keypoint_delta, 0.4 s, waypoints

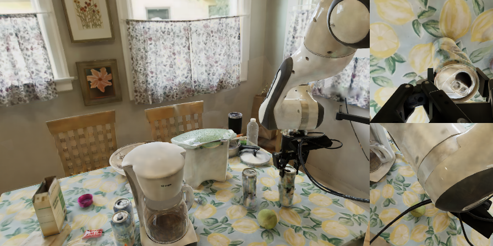R 365 536 781, 0 100 0, -97 -1 -23, 56. Camera 679, -2 36 93, 100 6 0

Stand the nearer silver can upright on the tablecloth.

R500506500505499501496500499
